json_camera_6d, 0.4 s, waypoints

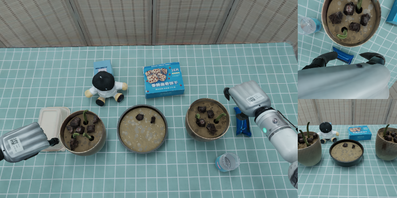R 282 28 713, 0 39 92, -37 -86 36, 51, tips 0 97 129, -9 143 145, -13 84 77, -31 89 70, -47 89 61. L -327 150 669, 1 39 92, 85 -49 20, 35, tips -2 92 127, 15 123 152, 17 85 87, 30 82 75, 47 84 65. Camera 861, -1 -39 -92
{"right": {"position": [0.282, 0.028, 0.713], "rotation": [-0.930, 0.340, -0.139, -0.367, -0.857, 0.361], "gripper": 0.051, "thumb": [0.000, 0.097, 0.129], "index": [-0.009, 0.143, 0.145], "middle": [-0.013, 0.084, 0.077], "ring": [-0.031, 0.089, 0.070], "little": [-0.047, 0.089, 0.061]}, "left": {"position": [-0.327, 0.150, 0.669], "rotation": [-0.527, -0.781, 0.336, 0.850, -0.489, 0.197], "gripper": 0.035, "thumb": [-0.002, 0.092, 0.127], "index": [0.015, 0.123, 0.152], "middle": [0.017, 0.085, 0.087], "ring": [0.030, 0.082, 0.075], "little": [0.047, 0.084, 0.065]}}

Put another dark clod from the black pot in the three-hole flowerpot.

{"done": true}
